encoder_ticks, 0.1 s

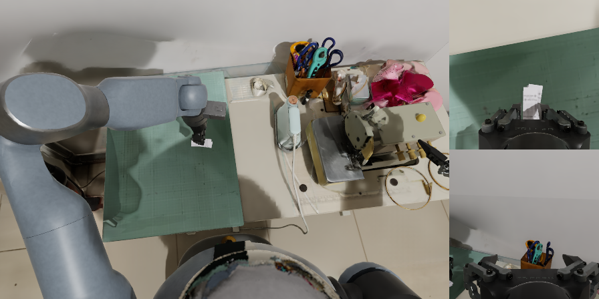R joints -122 55 121 121 66 -34 -56, 292 -453 383, 89 37 -26, 37 -93 -2, 103. L joints 127 79 -68 -87 -65 28 38, 475 49 20, -1 -4 -100, -98 20 0, 27. Camera 113 15 893, 34 -4 -94, -12 -99 0
660,2676,3425,3419,2798,1656,1416,103,3492,2948,1277,1053,1307,2370,2486,27

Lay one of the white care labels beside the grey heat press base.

660,2676,3425,3419,2798,1656,1416,103,3495,2950,1278,1061,1308,2368,2495,27
